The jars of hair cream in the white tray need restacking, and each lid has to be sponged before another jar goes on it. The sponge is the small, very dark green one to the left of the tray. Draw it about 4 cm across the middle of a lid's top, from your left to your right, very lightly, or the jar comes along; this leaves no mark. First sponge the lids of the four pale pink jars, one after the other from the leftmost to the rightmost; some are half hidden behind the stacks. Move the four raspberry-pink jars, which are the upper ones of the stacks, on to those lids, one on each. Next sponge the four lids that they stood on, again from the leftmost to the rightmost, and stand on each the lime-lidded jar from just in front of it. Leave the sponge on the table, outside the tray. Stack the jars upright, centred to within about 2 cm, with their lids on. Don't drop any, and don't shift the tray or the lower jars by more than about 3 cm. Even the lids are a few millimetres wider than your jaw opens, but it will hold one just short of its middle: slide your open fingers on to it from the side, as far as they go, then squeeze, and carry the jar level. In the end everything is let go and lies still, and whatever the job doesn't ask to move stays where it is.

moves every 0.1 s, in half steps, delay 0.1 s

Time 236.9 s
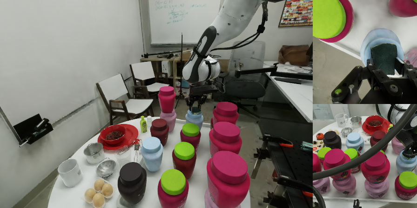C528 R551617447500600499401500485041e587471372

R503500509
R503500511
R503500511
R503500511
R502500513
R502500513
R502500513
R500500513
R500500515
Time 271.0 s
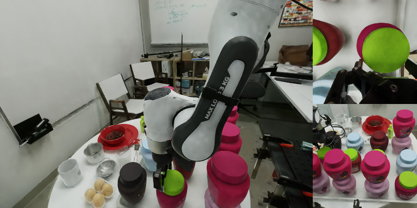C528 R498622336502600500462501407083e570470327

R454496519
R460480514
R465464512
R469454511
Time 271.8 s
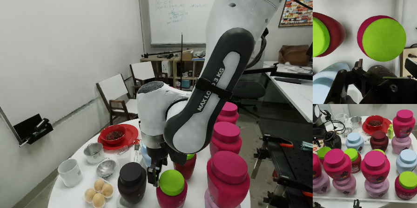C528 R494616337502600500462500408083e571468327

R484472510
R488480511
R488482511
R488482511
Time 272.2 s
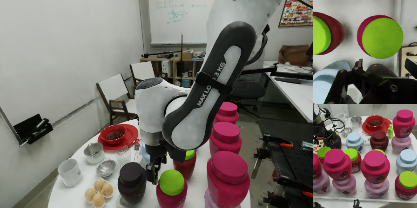C528 R494615337502600500462500408083e572467327

R486482510
R487484508
R489488507
R494494505
hold
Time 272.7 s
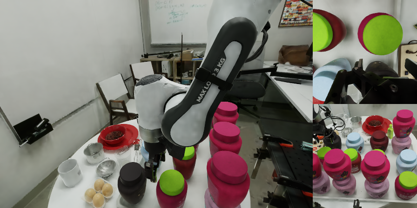C528 R492613338501600500462500407083e572466328

hold
R501504498
R499504497
R497502497
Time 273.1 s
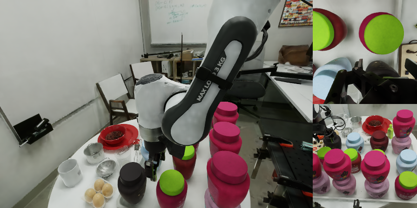C528 R492613339501600500463500407083e572466328

R497502497
R497502497
R497502497
R497502497
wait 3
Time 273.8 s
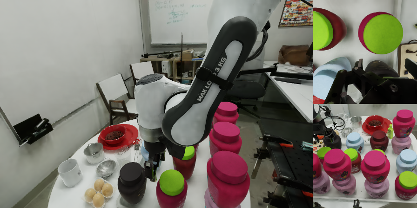C528 R492613338500600500463500407083e572467328

hold
R503528499
R506552495
R506572495
R504580495
R497574497
R494552498
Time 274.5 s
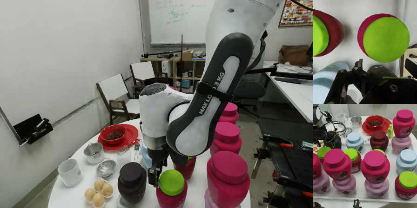C528 R495622337501600500463500407083e569470328

R492532498
R497512495
R502502492
R507498492
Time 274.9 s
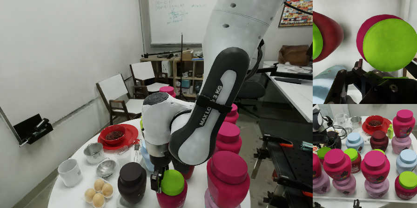C528 R495626337500600500464500407083e568473328

R513498492
R513496494
R513494494
R508492494
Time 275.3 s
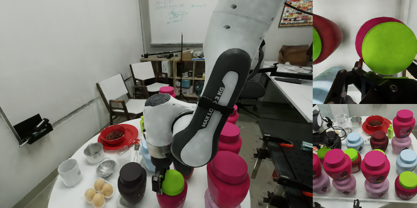C528 R496627336500600500464500407083e568473328

R510492495
R510492495
R510492495
R512492495
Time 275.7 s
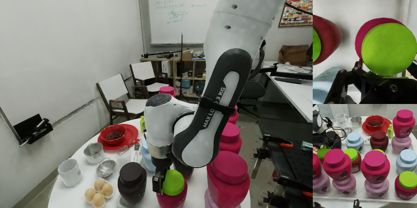C528 R497627336500600500464500407083e568473328

R512492495
R512492495
R509494497
R509494497
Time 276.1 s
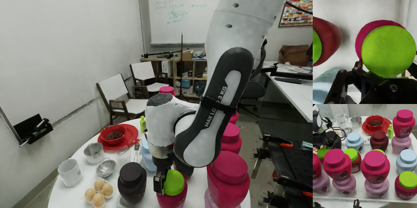C528 R498626336500600500464500407083e568472328

R508494496
R508494496
R508496496
R509496497
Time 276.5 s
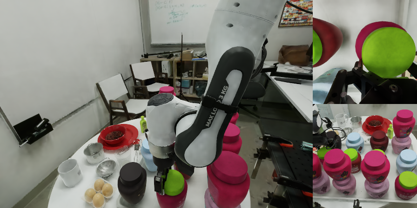C528 R498626335500600500464500407083e568472328

R509496497
R509496497
R508496496
R507496498
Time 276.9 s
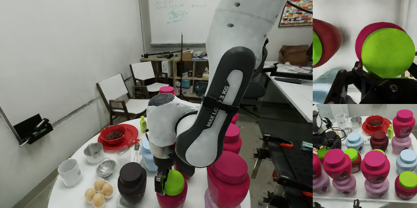C528 R498626335500600500464500407083e569472328

R507496498
R507496498
R507496498
R504496499
R503498499
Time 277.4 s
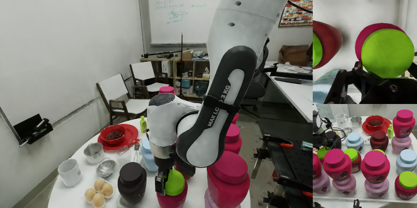C528 R499626335500600500463500407083e569471327

hold
hold
hold
hold
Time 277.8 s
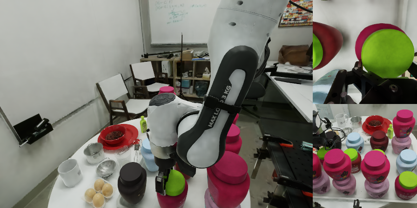C528 R499626335500600500463500407083e569471327

hold
hold
R500498500500502500460
R500498500500502500460
R502500501500500500460
